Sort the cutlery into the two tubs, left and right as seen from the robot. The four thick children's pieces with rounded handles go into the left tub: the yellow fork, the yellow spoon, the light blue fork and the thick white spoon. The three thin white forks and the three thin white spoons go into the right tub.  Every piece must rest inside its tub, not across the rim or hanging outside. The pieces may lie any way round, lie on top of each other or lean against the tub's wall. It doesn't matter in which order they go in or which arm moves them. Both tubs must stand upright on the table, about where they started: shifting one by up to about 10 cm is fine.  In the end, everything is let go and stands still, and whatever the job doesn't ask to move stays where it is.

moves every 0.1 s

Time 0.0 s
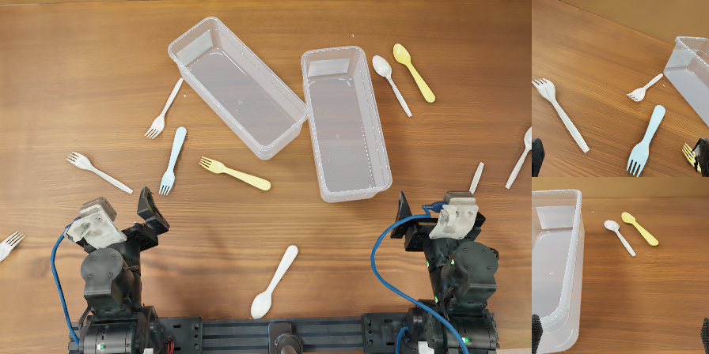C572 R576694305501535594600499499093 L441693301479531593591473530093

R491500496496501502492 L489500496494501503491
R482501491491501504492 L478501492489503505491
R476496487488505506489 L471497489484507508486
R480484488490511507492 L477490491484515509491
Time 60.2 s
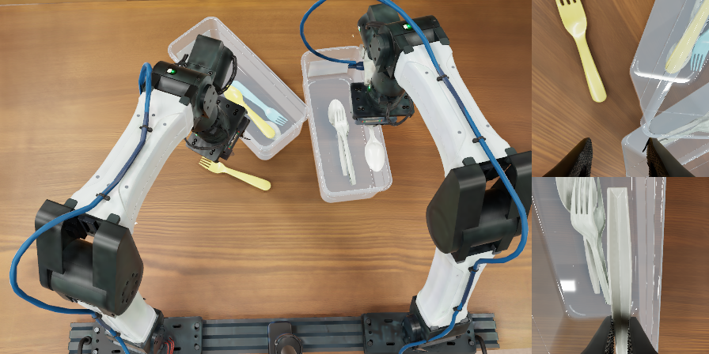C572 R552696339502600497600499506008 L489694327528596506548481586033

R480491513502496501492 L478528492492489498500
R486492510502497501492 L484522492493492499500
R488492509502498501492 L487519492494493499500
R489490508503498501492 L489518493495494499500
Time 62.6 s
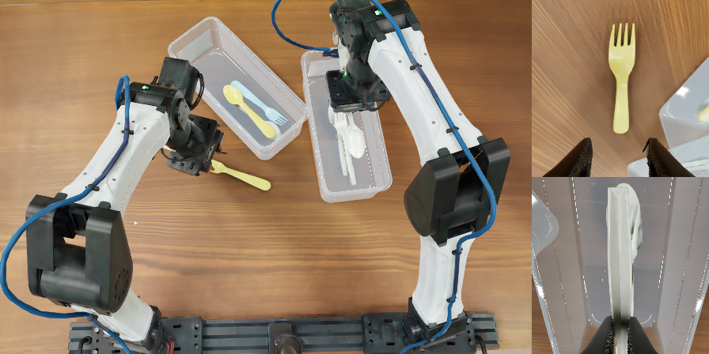C572 R543694345501600498599500513008 L479706324530595501534488593033

hold
hold
hold
R500514500 L503513502500499500500
R500530500 L507526503
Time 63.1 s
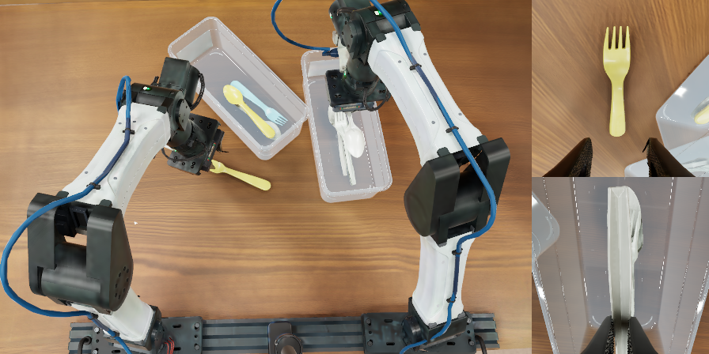C572 R542696346500600499599500513008 L479708325530595503534486593033

R501544497 L509537500
R503534492 L507529497497499501500
R503529492 L508522496
R502528495 L509516497
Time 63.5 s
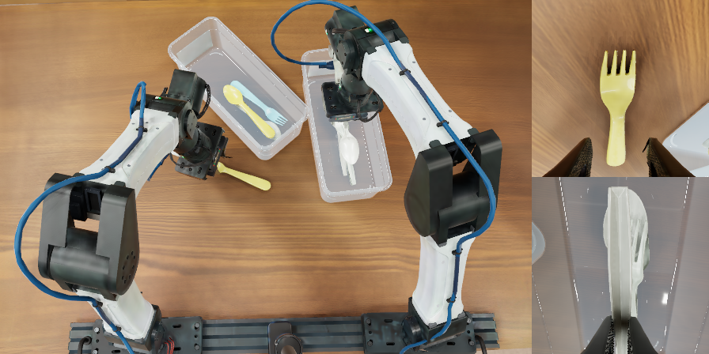C572 R542707346500600499599500513008 L481718326530595502532488594033

R502529494 L509515497
R502527493 L508514496
R503525492 L507512497
R503523492497500499493 L506510497
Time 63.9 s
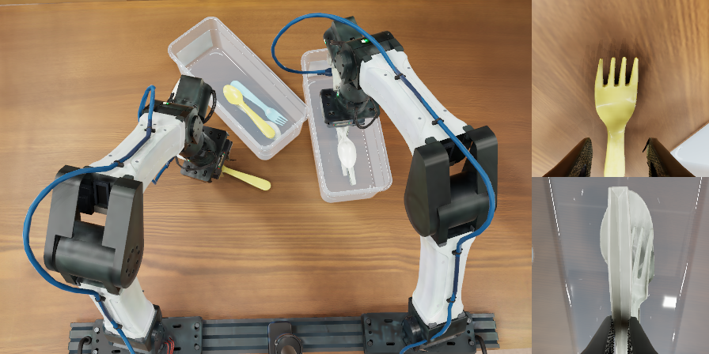C572 R542712346500600500599500513008 L482722326530595502532488594033

R503522493497500498493 L506508497
R503520493497500499493 L505506497
R503520493497500499493 L505507497
R503519492497500498493 L505508497
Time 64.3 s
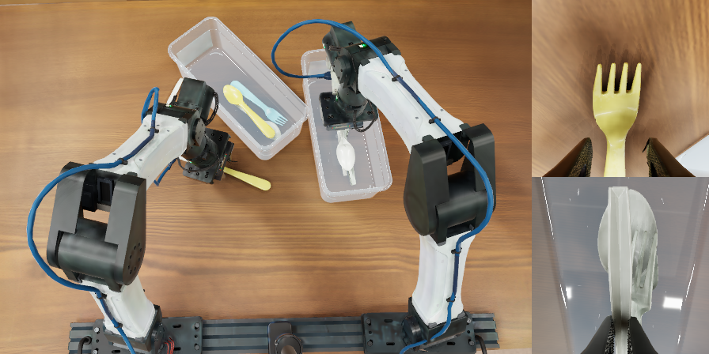C572 R542715346500600501599500513008 L483724326530595502532488594033

R503520493497500498492 L506509497
R503519492497500498493 L506508497
R504517493497500499493 L505505497
R504514492497500499493 L504502497
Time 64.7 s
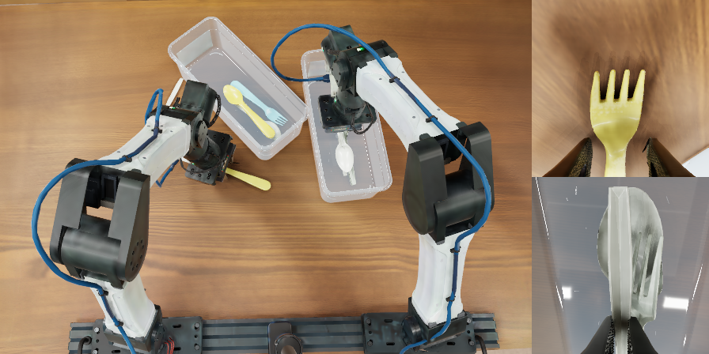C572 R542717346500600500599500513008 L483726326530595502531488594033

R504512493497500499493 L503502497
R504511493497500498493 L503502497
R504511493 L503502497
R504511494 L503502497
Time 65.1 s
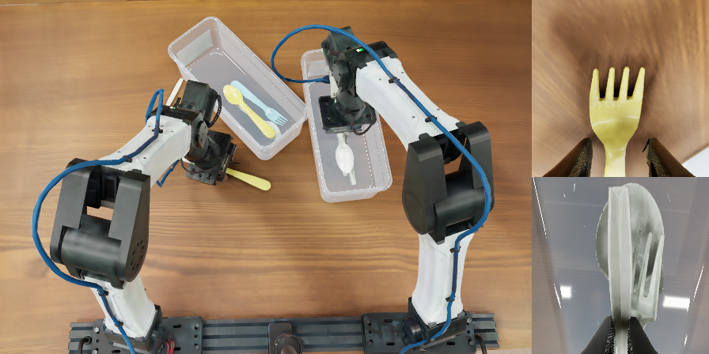C572 R542718345500600499599500513008 L484726326530595502532488594033

R503510495 L502502497
R502506497 L501502498
R501502498 L501502498
L501502498
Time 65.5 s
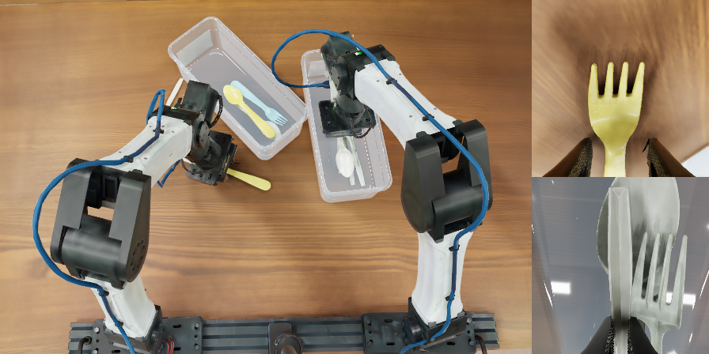C572 R543720344501600497599499513008 L484726326530595502532488594033

L501502498
L501502498
L501502498
R501499501501500500523 L501502498500500500466
R501499501501500500523 L501502498500500500466
